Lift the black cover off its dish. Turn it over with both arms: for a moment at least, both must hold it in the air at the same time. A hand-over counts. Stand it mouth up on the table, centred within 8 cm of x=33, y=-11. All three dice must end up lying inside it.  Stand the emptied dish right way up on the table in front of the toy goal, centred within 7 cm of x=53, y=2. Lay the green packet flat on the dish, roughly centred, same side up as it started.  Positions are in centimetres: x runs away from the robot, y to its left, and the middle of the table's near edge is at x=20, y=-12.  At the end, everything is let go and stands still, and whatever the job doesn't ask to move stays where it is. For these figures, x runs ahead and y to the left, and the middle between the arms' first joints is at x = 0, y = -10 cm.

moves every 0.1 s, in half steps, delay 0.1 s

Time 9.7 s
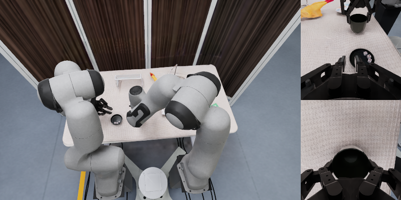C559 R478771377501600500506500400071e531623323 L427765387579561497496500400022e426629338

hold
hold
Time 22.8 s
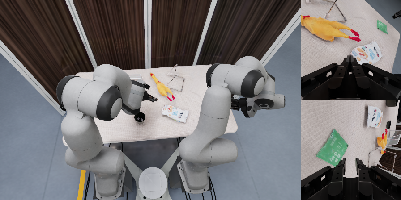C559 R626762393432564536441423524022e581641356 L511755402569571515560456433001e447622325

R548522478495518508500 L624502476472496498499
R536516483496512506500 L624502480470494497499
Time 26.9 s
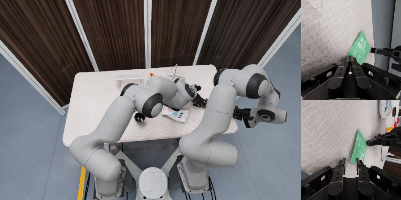C559 R632777390433561541448421533022e591652362 L599780402575562477559421483001e484672353

L500512502
L500512500
L500512500
L500512502
R485500507 L500512502
R473500516 L500512500
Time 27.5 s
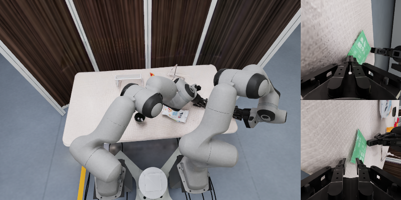C559 R632777391433561542448421532022e591652362 L599780402575562477559421483001e484672353

R468492517508500505500 L500512500
R477484512515500511500 L500512500
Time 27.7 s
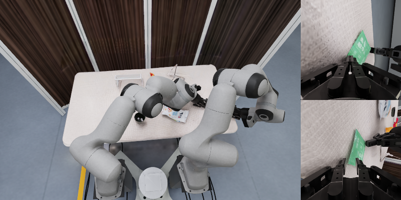C559 R629777393432560542449420532022e590651362 L599780402575562477559421483001e484672353

R486472501526498522500 L500510500
R488470499530496529500 L498508500
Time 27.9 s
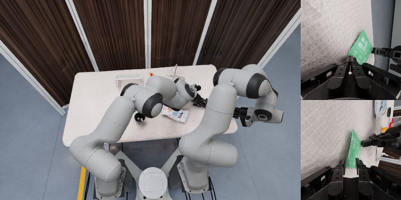C559 R626775394429554546453416526022e592652361 L599779402575561477559421483001e484672353

R492478501522496524500 L498506500
R494486503515496517500 L498506500
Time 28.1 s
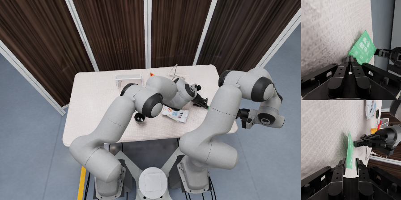C559 R625772393424541550462409516022e598654359 L599779402575561477559421483001e484672353

R494496503507496507478 L498504500
R498506500502498502478 L498504498
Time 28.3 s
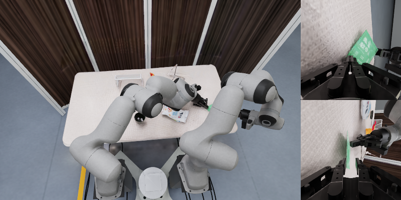C559 R625771394421535551466407512020e601656359 L599779402575561477559421482001e484672353

R498510498498500498481 L498504498
R498504500500500500491 L498504498
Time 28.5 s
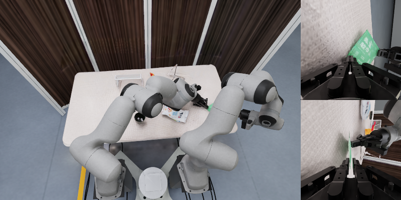C559 R625772394421535551466406511007e601657359 L599779402575561477559421482001e484672353

R498500502500500500495 L500504500
L500504500
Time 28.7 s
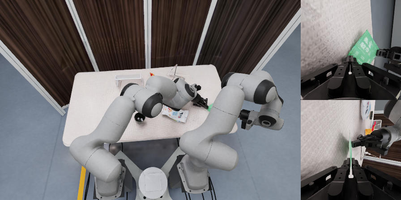C559 R625772394421535551466407512004e601657359 L599779402575562477559421482001e484672353

L500504500
L500504500
L500504500
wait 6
L486474503
L471446508
R507472493 L429418506500494500499
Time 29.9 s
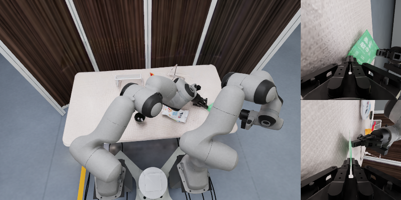C559 R624772394421534551467406511004e601656359 L597776403575562478560422482001e482667353

R517444485 L400410502498490498499
R464426479 L374424489500486498499
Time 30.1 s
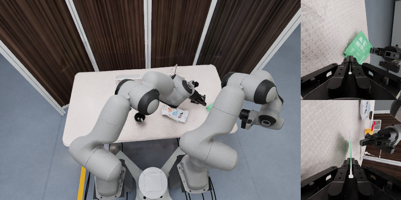C559 R625769394421534551467406512004e600655358 L590769404576562480560422484001e478660352

R406434476498498502496 L374432489500484498499
R362448476 L378434490500482500499
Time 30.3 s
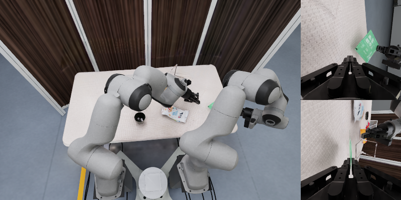C559 R617759391420533551468406512004e595645353 L574761403577562485561421489001e468646348

R373448479 L378432490500482498499
R383444482500498500496 L378430492500482498499
